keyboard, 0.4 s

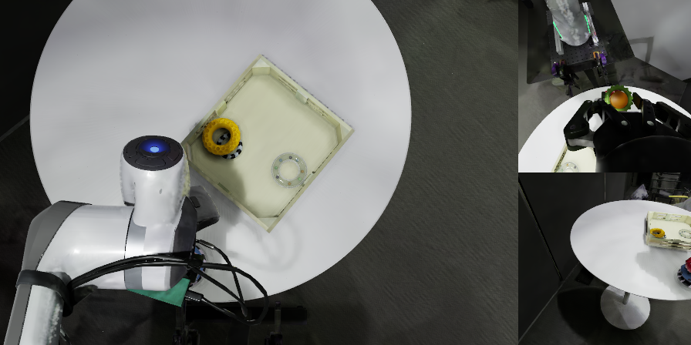R -174 768 -98, -14 84 -53, -95 3 30, 65. Camera 963, 0 99 12, 100 0 0

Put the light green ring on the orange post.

> d1 f33 s1 k3 j1 x40
